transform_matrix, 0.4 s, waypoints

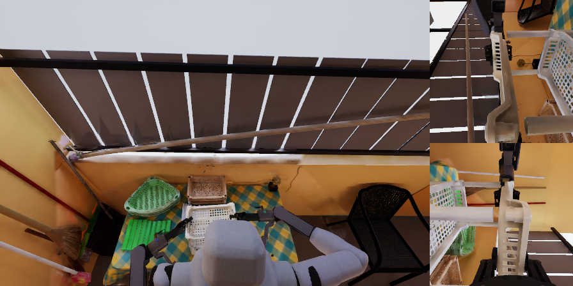R 282 -37 331, -4 100 0, 1 0 100, 36. L 265 174 331, 61 -79 -2, -1 1 -100, 35. Camera -74 72 1280, 68 -2 -73, -1 -100 2
right matrix: -0.999 0.014 -0.035 0.282 -0.035 0.003 0.999 -0.037 0.014 1.000 -0.002 0.331; gripper: 0.036
left matrix: -0.794 -0.010 0.608 0.265 -0.608 0.013 -0.794 0.174 0.000 -1.000 -0.016 0.331; gripper: 0.035

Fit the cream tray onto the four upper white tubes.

right matrix: -0.999 0.013 -0.036 0.282 -0.036 0.004 0.999 -0.039 0.013 1.000 -0.004 0.326; gripper: 0.000
left matrix: -0.789 -0.011 0.615 0.264 -0.615 0.020 -0.788 0.172 -0.004 -1.000 -0.022 0.327; gripper: 0.000
